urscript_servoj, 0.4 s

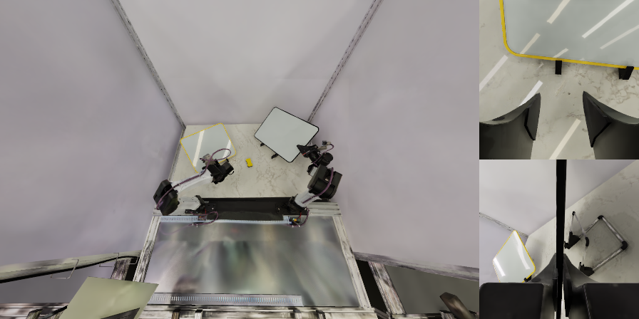R joints -34 92 33 60 -54 52, 382 -376 184, 94 34 3, 23 -58 -78, 4. L joints -48 72 46 -54 -57 -83, 236 226 118, 68 49 -55, 62 -79 6, 55. Camera -165 16 949, 50 2 -86, 1 -100 -2
servoj([-0.6014, 1.6067, 0.5767, 1.0460, -0.9388, 0.9032]) # right
rq_move(244) # right
servoj([-0.8407, 1.2649, 0.8070, -0.9407, -0.9966, -1.4416]) # left
rq_move(94) # left

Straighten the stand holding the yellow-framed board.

servoj([-0.6211, 1.6519, 0.5485, 1.1500, -0.9354, 0.8792]) # right
rq_move(255) # right
rq_move(93) # left
